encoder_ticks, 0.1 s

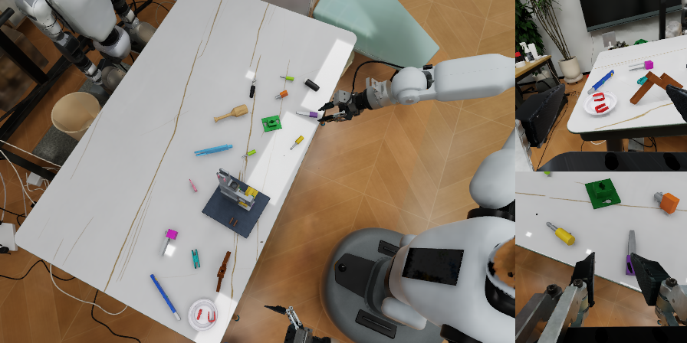R joints -35 -19 -18 117 93 -18 -4, 474 -385 76, 67 23 -71, 35 -94 2, 40. L joints 106 -81 -48 -142 -7 8 0, 399 313 139, 100 9 -3, 8 -97 -24, 102. Camera 450 205 1100, 13 -28 -95, -91 -41 0
1651,1835,1841,3383,3101,1846,2007,40,3256,1127,1503,434,1974,2141,2043,102

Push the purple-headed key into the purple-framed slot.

1646,1821,1807,3367,3144,1852,2037,40,3256,1127,1503,434,1974,2141,2043,102
